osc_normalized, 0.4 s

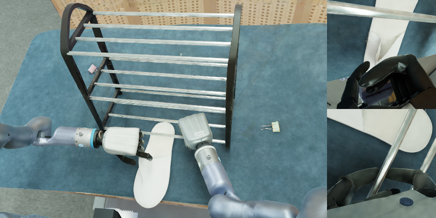R 369 -65 42, 7 32 -94, 90 39 20, 0, tips 10 108 101, 0 115 134, -12 84 85, -29 82 72, -45 83 62. L 280 61 58, -31 -40 -86, 15 -92 37, 50, tips -5 86 126, 8 129 147, 21 81 96, 34 87 76, 51 86 67. Camera 2 -197 893, 47 22 -85, 16 -97 -17

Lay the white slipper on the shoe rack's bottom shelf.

[0.000, 0.000, 0.000, 0.000, 0.000, 0.000, 1.00, 0.000, 0.000, 0.000, 0.000, 0.000, 0.000, 0.000, 0.000, 0.000, 0.000, 0.000, 0.000, 0.000, 0.000, 0.000, 0.000, -0.026, -0.068, -0.002, 0.004, -0.043, -0.21, 0.000, 0.000, 0.000, 0.000, 0.000, 0.000, 0.000, 0.000, 0.000, 0.000, 0.000, 0.000, 0.000, 0.000, 0.000]
